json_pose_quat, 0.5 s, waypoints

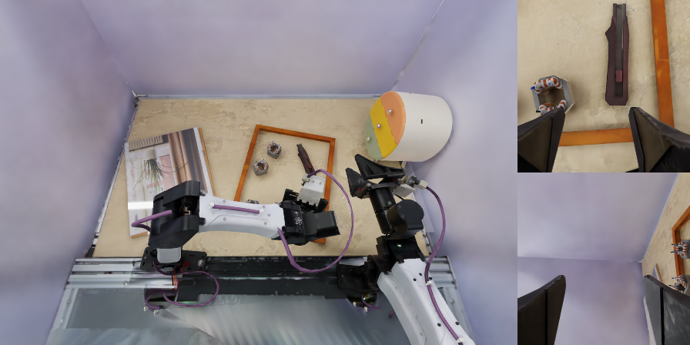R 269 -215 244, 97 23 4, 4 0 -100, 73. L 168 -76 112, 74 -16 -66, -21 -98 0, 61. Camera -118 30 856, 48 4 -88, 9 -100 0
{"right": {"position": [0.269, -0.215, 0.244], "rotation": [0.562, -0.545, 0.429, -0.451], "gripper": 0.073}, "left": {"position": [0.168, -0.076, 0.112], "rotation": [0.042, 0.905, -0.097, 0.411], "gripper": 0.061}}

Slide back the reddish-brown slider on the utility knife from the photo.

{"right": {"gripper": 0.072}, "left": {"position": [0.167, -0.079, 0.113], "rotation": [0.043, 0.905, -0.097, 0.412], "gripper": 0.062}}
